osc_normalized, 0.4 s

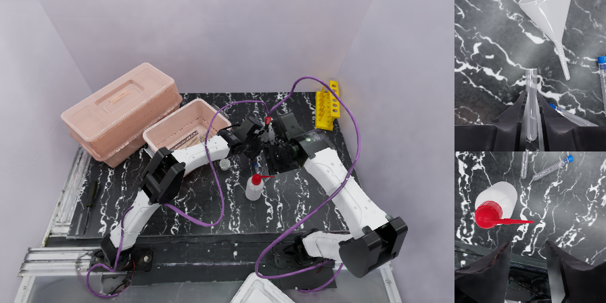R 232 -209 192, 40 11 -91, 26 -97 0, 38. L 387 -179 53, 39 -60 -70, -83 -56 1, 11. Camera -153 -28 897, 54 -3 -84, -2 -100 2

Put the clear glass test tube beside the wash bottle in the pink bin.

[0.000, 0.000, 0.000, 0.000, 0.000, 0.000, 0.17, 0.006, 0.173, 0.272, 0.000, -0.022, 0.035, 0.94]
